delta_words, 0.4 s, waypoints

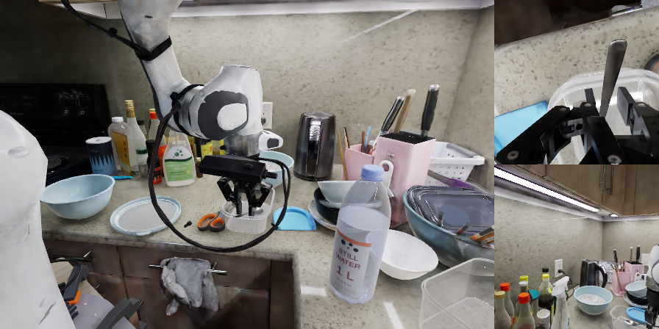R -4 342 558, 3 100 7, -94 0 35, 28. Camera 400, 0 36 93, 100 0 0

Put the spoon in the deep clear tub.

R right 1 up 1 away 2 tipaway 0 open 1
